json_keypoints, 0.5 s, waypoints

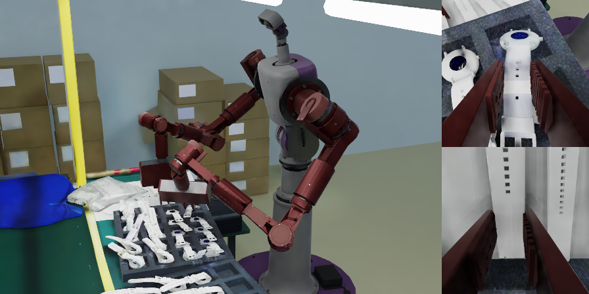R 512 17 25, -1 -1 -100, -99 -10 1, 19. L 436 161 65, -20 -63 -75, -95 32 -1, 19. Base. Camera 641 1737 861, -18 -92 -34, -98 20 0
{"right": {"points": [512.6, 19.0, 144.7, 531.1, 19.3, 24.5, 492.8, 15.2, 24.8]}, "left": {"points": [459.8, 236.4, 155.7, 417.3, 167.6, 64.9, 454.3, 155.2, 65.4]}, "base": [0.0, 0.0, 0.000]}

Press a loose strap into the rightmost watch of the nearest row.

{"right": {"points": [511.0, 8.3, 177.2, 520.4, 5.5, 57.2, 500.5, 3.4, 57.4]}, "left": {"points": [431.1, 236.6, 175.2, 415.8, 152.0, 91.0, 435.7, 150.7, 91.0]}}
